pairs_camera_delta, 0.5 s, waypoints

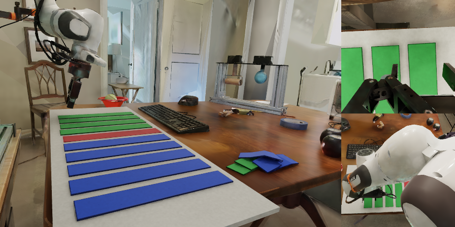R -378 -33 864, -31 95 9, -44 -22 87, 66. Camera 249, 5 -97 -22

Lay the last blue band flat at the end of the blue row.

position x=+191 y=+10 z=-91 rotation rx=-5.0 ry=+17.0 rz=-4.9 grip=-1
